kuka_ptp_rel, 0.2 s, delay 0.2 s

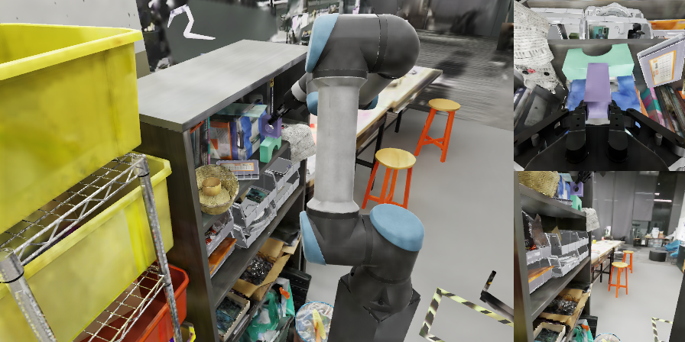R joints -211 -64 102 -147 -55 123, 706 -107 160, 54 35 -77, -54 84 0, 27. Camera -353 534 721, 74 -39 -54, -47 -88 0

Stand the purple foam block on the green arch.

PTP_REL {A1 0.00, A2 0.09, A3 0.10, A4 -0.19, A5 0.00, A6 -0.01}
GRIP(0.1)
